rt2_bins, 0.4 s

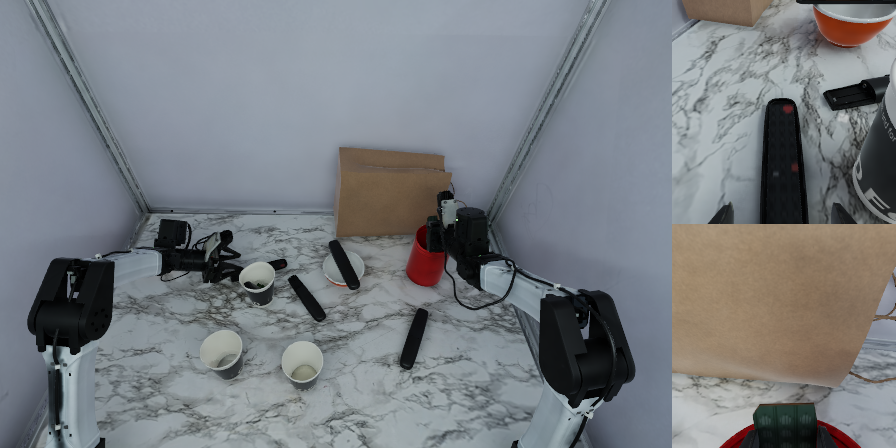R 546 -310 176, 89 15 -43, 16 -99 0, 28. L 501 222 63, 28 -85 -45, -94 -33 2, 50. Camera -88 -29 853, 68 -2 -73, -1 -100 2

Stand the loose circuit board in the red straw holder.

0 128 128 128 128 129 129 141 128 128 128 128 128 128 120
